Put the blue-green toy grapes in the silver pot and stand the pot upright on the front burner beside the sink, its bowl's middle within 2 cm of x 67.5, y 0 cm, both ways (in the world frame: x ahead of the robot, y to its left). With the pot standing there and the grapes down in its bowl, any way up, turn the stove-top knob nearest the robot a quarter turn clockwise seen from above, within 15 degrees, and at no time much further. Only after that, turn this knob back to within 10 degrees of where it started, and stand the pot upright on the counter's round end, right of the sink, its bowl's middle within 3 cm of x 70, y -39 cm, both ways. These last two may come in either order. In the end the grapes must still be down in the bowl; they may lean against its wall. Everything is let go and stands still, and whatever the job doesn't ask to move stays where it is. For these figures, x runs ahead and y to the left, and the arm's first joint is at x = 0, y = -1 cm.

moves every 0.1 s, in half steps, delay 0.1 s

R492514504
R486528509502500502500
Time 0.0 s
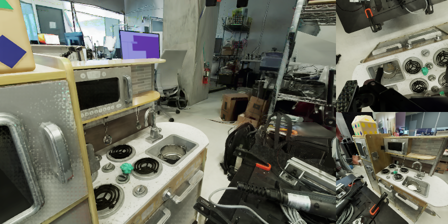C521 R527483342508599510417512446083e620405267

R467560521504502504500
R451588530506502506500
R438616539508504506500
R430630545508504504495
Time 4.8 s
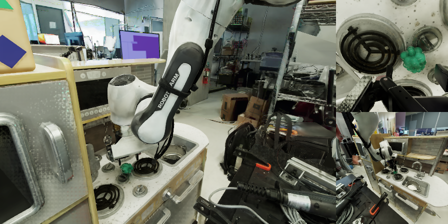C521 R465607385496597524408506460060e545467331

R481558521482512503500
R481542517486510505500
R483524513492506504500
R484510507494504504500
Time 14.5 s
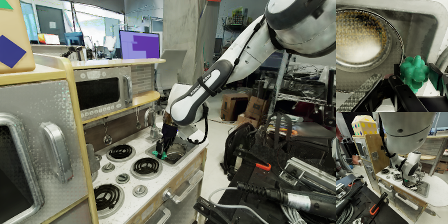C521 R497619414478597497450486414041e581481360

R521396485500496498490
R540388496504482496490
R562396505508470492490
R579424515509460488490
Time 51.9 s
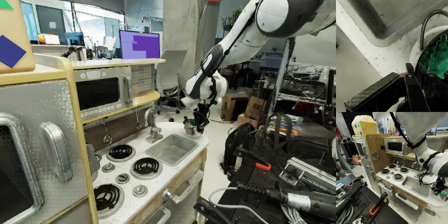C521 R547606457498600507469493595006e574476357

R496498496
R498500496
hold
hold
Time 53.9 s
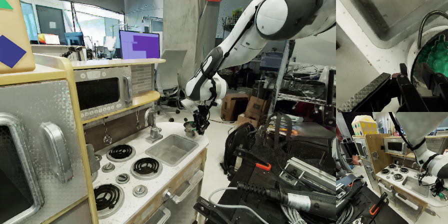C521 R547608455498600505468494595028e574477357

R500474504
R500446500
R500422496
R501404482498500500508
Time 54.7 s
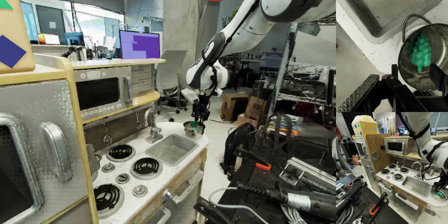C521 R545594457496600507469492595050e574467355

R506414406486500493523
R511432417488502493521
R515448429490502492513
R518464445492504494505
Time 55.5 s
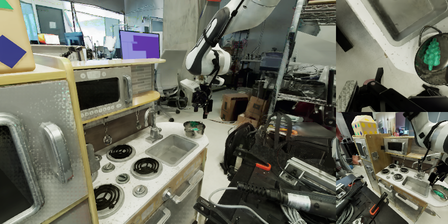C521 R544582447498600501467499594083e573452350

R511486474498504494500
R509486476
R507490480
R505496486
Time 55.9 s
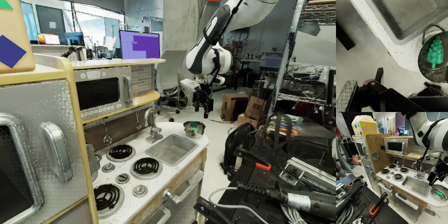C521 R545580445500600500468500595083e573451349

R506500492
R504504498
R500504502
R498504506
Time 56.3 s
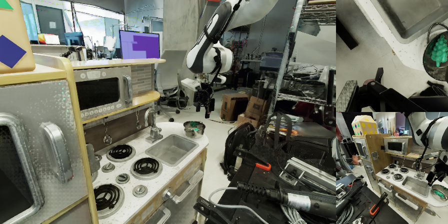C521 R546579443501600499469501595083e573449347

R496502506
R496502506
R496502506
R496502506
R496502506
R496502506
R496502506
R498504504
R498504504
R498506502
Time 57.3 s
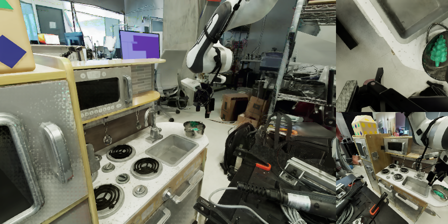C521 R546579443500600500469500595083e573449348

R498506502
R500504502
hold
hold
hold
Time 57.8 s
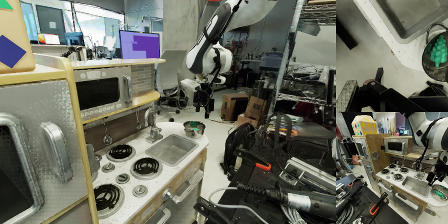C521 R545580444501600500469500595083e573449348

hold
hold
hold
hold
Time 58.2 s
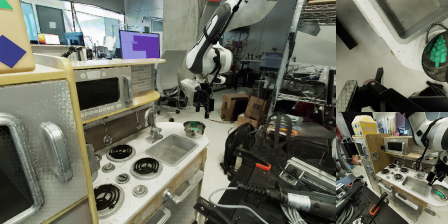C521 R545580444501600500469500595083e573449348

done
